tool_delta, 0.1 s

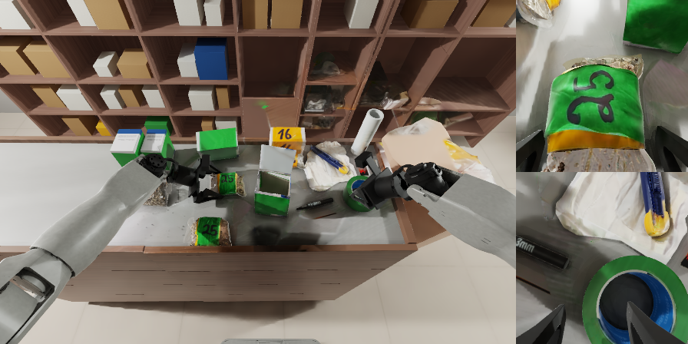R 295 646 372, -32 87 39, 77 -1 64, 49. L -125 706 431, 83 55 6, 7 0 -100, 89. Base. Camera 727, 0 83 56, 100 0 0

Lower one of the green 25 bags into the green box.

R500500500500500500501 L501501502500503500459 B500500500
